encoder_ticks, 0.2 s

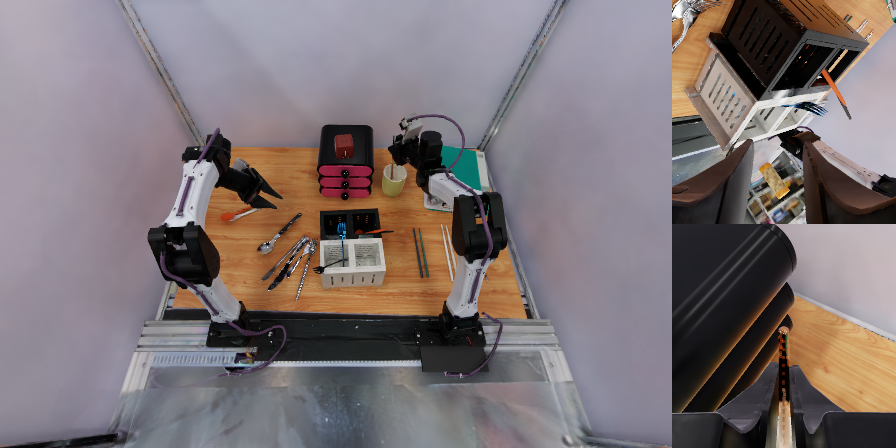R joints 8 114 80 21 -21 -4, 572 -169 194, 85 48 -20, 49 -87 0, 5. L joints 3 99 95 -75 39 -38, 329 198 233, 18 -62 -76, 54 -58 61, 29. Camera -183 6 943, 52 2 -86, 0 -100 -2
2139,3343,2961,2282,1809,1998,5,2079,3177,3134,1191,2489,1616,29

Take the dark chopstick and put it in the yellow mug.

2139,3339,2947,2283,1805,1999,0,2079,3177,3134,1191,2489,1616,30
